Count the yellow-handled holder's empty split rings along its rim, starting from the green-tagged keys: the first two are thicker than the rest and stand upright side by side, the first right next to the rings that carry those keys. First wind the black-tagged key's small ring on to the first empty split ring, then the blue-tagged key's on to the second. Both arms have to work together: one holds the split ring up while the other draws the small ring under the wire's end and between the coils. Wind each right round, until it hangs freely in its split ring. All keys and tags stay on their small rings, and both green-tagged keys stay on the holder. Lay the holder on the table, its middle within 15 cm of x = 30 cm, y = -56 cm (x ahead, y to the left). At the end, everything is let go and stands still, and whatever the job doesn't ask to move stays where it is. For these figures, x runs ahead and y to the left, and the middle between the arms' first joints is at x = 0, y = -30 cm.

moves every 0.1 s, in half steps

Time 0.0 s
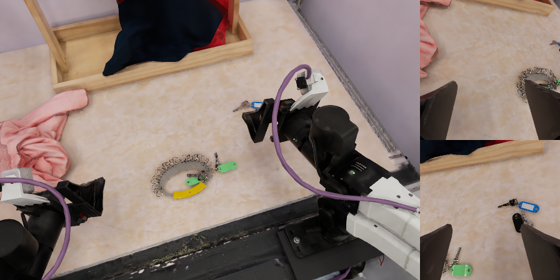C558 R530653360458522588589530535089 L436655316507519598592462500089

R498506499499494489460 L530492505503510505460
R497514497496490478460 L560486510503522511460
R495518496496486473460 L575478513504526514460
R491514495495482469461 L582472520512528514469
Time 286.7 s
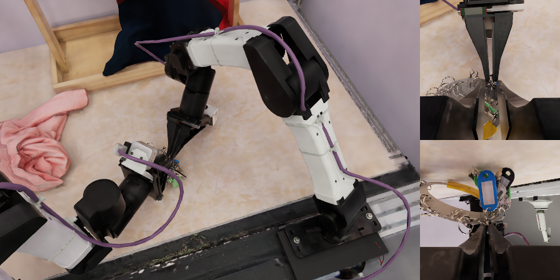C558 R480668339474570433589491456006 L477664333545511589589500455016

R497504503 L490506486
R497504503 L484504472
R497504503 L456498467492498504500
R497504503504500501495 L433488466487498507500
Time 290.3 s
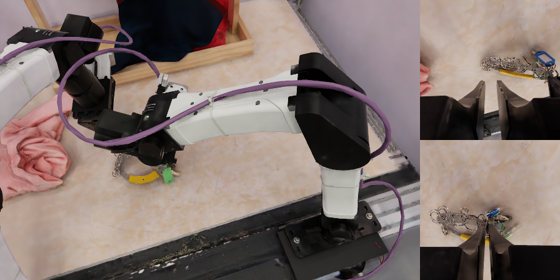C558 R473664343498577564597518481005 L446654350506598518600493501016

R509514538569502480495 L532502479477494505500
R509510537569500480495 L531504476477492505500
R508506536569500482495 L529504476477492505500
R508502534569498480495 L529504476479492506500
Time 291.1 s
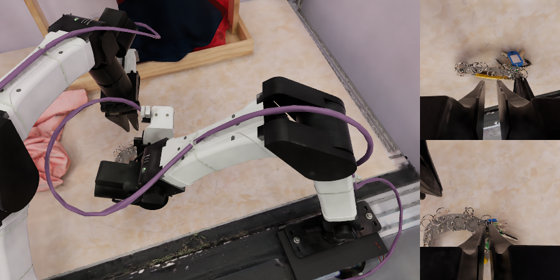C558 R472667344497544590600509498005 L459656354506599512600493504016

R510494522567490473495 L529504476477492507500
R509490519560494477495 L528504471475492507500
R505480518554498483495 L526502471475494507500
R503476516540506492495 L526504471477494507500
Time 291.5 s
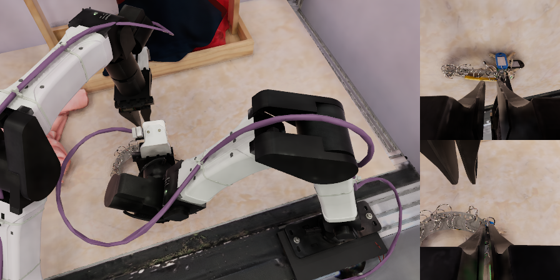C558 R471668345490526596599498511005 L465657357506599508600494507016

R512482514531512495495 L525506466477494507500
R517486512524516497495 L515506461479496508500
R524494510520516496495 L513506460481496507500
R529502509516516495495 L508506461483498507500
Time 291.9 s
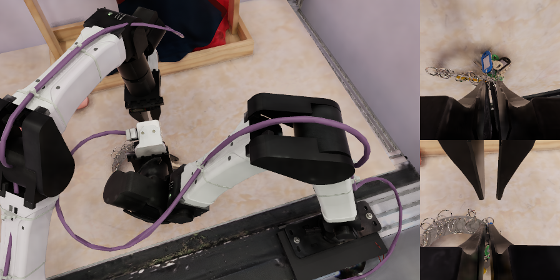C558 R469665346488521597599499512005 L469658356505600505600494508016

R533506508516516495495 L509506465486498506500
R532508506514516494495 L508508467486498506500
R525500506511514497495 L508508469486498506500
R517492505508512501495 L507508471486498506500
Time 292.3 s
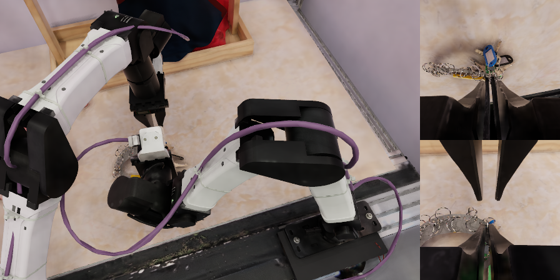C558 R472668346493516598600494508005 L471659355505600504600495508016

R511488504506508502495 L509508471488498505500
R505490504503504503495 L507506471488498505500
R501494503 L503502471488498505500
R499496502 L498502474488498505500
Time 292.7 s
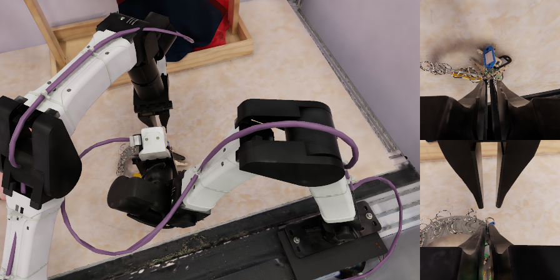C558 R473666347496514599600496505005 L473660355505600504599495509016

L495502475488498505500
L493502475488500505500
L493502477488500505500
L493502477490500505500
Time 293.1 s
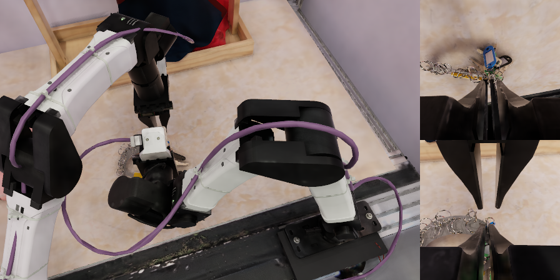C558 R473666347496514599600495505005 L473660355505600503599495509016

L494502479490500505500
L497498484494500505500
L499498491
hold
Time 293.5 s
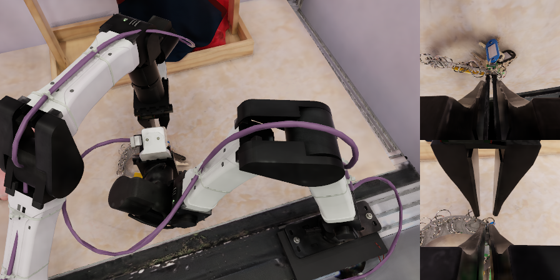C558 R473667347496514599600495505006 L473660352503600499600497509016

hold
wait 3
R496498499
hold
hold
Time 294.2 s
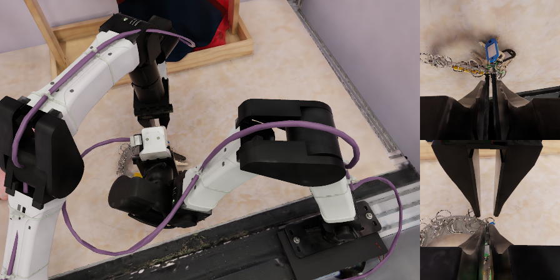C558 R473666347495514599600495506006 L473660352503600499600497509016

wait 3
L498506499
L497510497
L497516497
L499522497
L500518500
